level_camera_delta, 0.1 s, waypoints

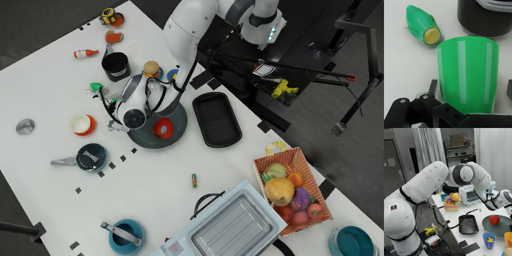R -295 1055 686, -32 67 67, 88 -5 48, 86. Camera 1081, 0 89 46, 100 0 0

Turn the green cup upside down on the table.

R484494497505499509499
